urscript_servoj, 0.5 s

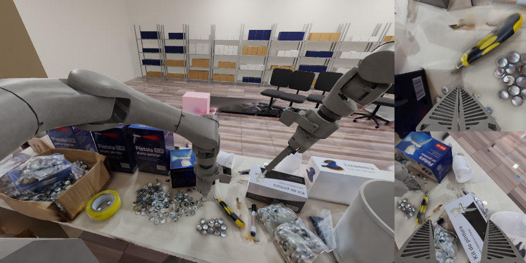R joints 3 -82 -80 -119 80 -76 14, 246 -292 223, 26 22 -94, 64 -77 0, 119. L joints -4 12 114 -93 -58 62 -17, 234 -16 22, 16 -2 -99, -98 9 -16, 0. Base. Camera -229 25 635, 86 -1 -51, 0 -100 1
servoj([0.0581, -1.4384, -1.3996, -2.0746, 1.3972, -1.3285, 0.2476]) # right
rq_move(2) # right
servoj([-0.0723, 0.2021, 1.9934, -1.6165, -1.0099, 1.0878, -0.2972]) # left
rq_move(255) # left
set_base([0.000, 0.000, 0.0000])

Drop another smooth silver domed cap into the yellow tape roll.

servoj([-0.1444, 0.1068, 2.1024, -1.4095, -0.9985, 0.9371, -0.5911]) # left
rq_move(193) # left
set_base([0.000, 0.000, -0.0001])
